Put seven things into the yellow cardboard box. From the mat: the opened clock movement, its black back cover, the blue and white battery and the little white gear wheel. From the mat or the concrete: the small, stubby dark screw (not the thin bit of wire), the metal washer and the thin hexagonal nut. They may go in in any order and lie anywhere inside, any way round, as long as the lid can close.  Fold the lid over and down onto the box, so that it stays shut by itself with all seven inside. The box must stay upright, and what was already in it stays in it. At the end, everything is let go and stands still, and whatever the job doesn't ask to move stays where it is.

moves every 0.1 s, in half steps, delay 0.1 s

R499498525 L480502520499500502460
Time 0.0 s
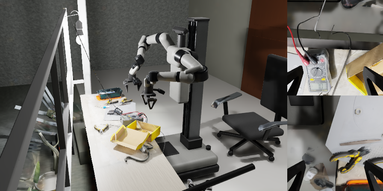C520 R476678754501600499407501464089e506588826 L507675670499600497535498406089e580610635

R496494550 L461508534499498504460
R492490576 L429510569503498510460
R494488583 L409512581501498515474e424568525
R494490590e569436522 L397510598503498520490e414560534
R496490590e569440516 L389502595502498524500
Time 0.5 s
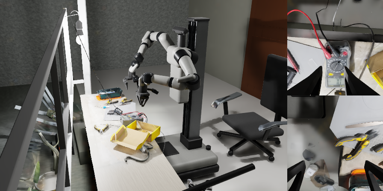C520 R476677769502600499407502463089e515581832 L493678684492600496535499406030e571622639

R484482588 L386502596503496525500
R475476587500502506500 L399512603502498522500e415544555
R487486589 L399514603502498522500e414526557
R489488592 L391504600502500524500
R492490572 L388500598502498524500
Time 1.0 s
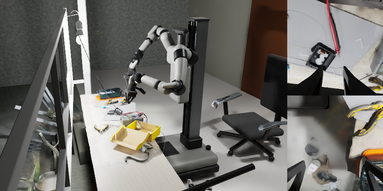C520 R475674790502600498407502464089e530570835 L466681707472596496537507407029e550634653

R493492557 L397508606503500520500
R496494528 L401514608504500517500e419502585
R496496511 L398512605503500514500e416488590
R496498499 L407524580501502509500
R496498499 L418538563
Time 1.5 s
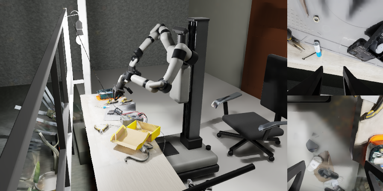C520 R474673799502600499406502465089e535567835 L440685730459591496537513408029e531638673

L449548532
L470544512
L485524501
L496512494
L497498501
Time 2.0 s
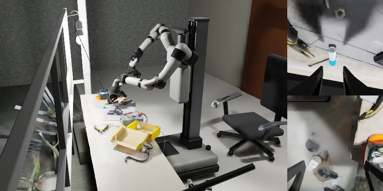C520 R474673799502600499407501464089e535567835 L431694735459591496537513408029e523636685

hold
hold
hold
hold
hold
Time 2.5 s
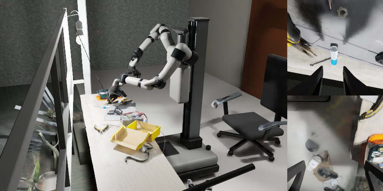C520 R474673799502600499407501464089e535567835 L431694736458591497537514408029e523636685

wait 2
L494510498
L487518499
L485528501
L483530504
L485526507
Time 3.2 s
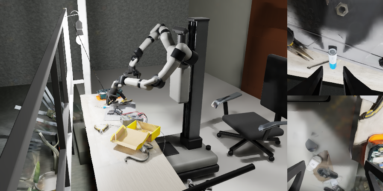C520 R474673799502600499407501464089e535567835 L428698735458591497537514408029e522635687

L487524506
L491518507
L492514505
L494506504502500501480
L499502504502500501480
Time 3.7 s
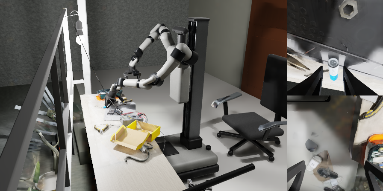C520 R474673799502600499407501464089e535567835 L425703735458591497537514408024e519634692

L501500503500498500490
hold
hold
L503504499
L506496500500500500505
L510486502
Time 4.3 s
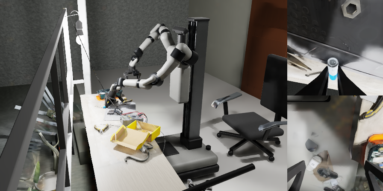C520 R474673799502600499407501464089e535567835 L425703736458590497536515408013e520634692

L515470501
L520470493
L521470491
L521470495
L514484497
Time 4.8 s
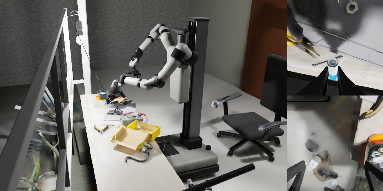C520 R474673799502600499407501464089e535567835 L428695737457590499536516408012e522636687

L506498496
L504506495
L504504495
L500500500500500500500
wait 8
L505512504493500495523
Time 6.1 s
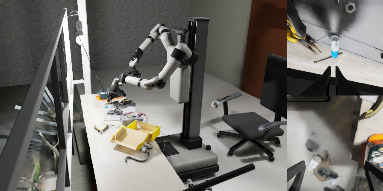C520 R474673799502600499407501464089e535567835 L429692737457590499536516408007e522636686

L508524507489500489523
L505534508487500489513
L498526516490502492500
L494524511495504496500
L490522505
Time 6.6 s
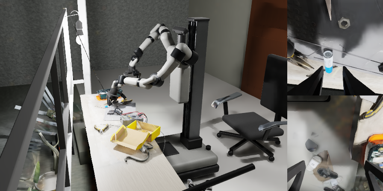C520 R474673799502600499407501464089e535567835 L430701737464593491538506408028e520634691

L489516502
L490510505
L492502505502500501479
L496502500502500501479
L501500496500500500490
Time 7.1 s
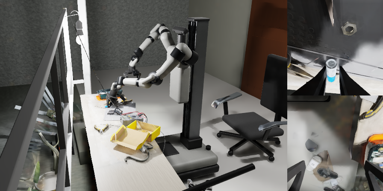C520 R474673799502600499407501464089e535567835 L429704738464593491537505407015e518633694

L502498501
hold
hold
L504492500
L508482501
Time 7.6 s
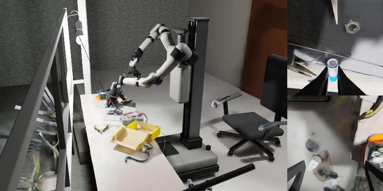C520 R474673799502600499407501464089e535567835 L428703738463593491536505407013e518633694

L512472502
L517468500
L518466498
L518466498
L510480497
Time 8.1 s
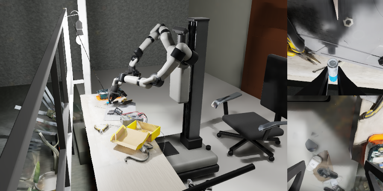C520 R474673799502600499407501464089e535567835 L432695739464593492536506407013e520634690

L501494496
hold
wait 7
L511474500
L524450498500498500490
L539438472502494501490
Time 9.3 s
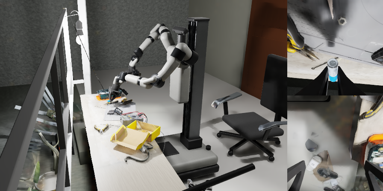C520 R474673799502600499407501464089e535567835 L434691738464593490537505407013e522635685

L551446440502490501504
L561480391499482497500
L563502368500478496500e565484392
L563512357500474494490e570470394
L560504358497474497490
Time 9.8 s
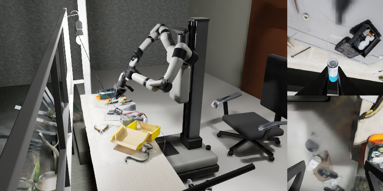C520 R474673799502600499407501464089e535567835 L450683714468594485551504414013e536634664

L559498373501474498504
L558498370501472496500
L562502370501472496500e578446429
L564506366501470496490e578434436
L561498367499472497490
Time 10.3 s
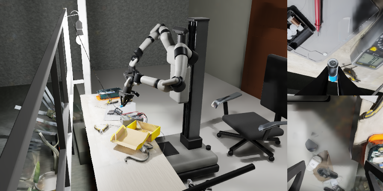C520 R474673799502600499407501464089e535567835 L466683683476595479570502429013e555624646

L559496373500474500504
L556494369500474500500
L564502370501476498500
L561500373501478498490
L559498373500480500490
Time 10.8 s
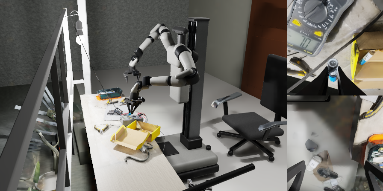C520 R474673799502600499407501464089e535567835 L481683651483595474584500445013e572609637

L553500383500488500504
L553506390500492500500
L539526419
L531542437502500501490
L518566468
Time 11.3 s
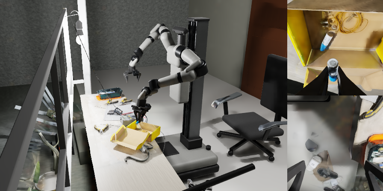C520 R474673799502600499407501464089e535567835 L493687626486595473588499453013e580601636

L504574489501502503504
L493568508
L490558515505504504500
L490536509503502503490
L491520507
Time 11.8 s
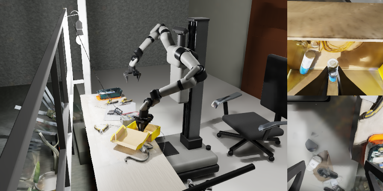C520 R474673799502600499407501464089e535567835 L495702623487595473588498452013e580607636

L488506508501502503514
L491502507501502503511
L492500503501502503509
L494500504
L494500504
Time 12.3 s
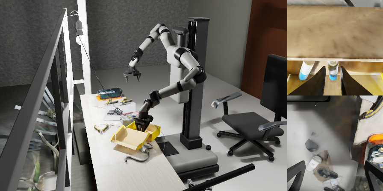C520 R474673799502600499407501464089e535567835 L495703624487595473588498452022e579609636

L494500504
L492500503
L495500502
L497500503
hold
hold
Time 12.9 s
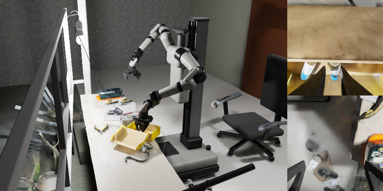C520 R474673799502600499407501464089e535567835 L494703624485595473587500451022e579609636

hold
L498474499
L498448499
L492414510500498500500
L495396507
L482416542501494498500
L474444569504490495500
